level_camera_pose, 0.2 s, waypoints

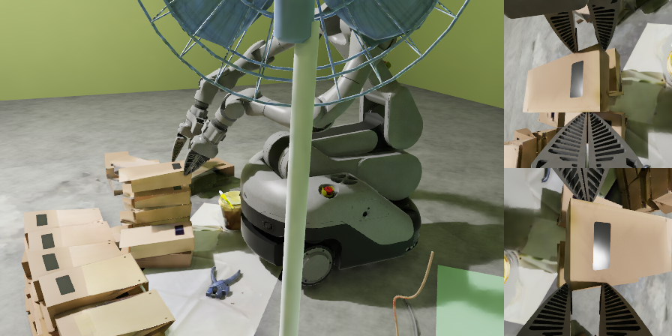R -296 616 1757, -38 92 -12, -88 -40 -27, 49. L -251 606 1619, -56 81 17, 82 52 25, 0. Camera 936, 0 34 94, 100 0 0
R426654689462592488412460473049 L437651655444581517582552525000

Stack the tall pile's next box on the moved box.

R427653683463592487412460473049 L438651649444581517582552525000
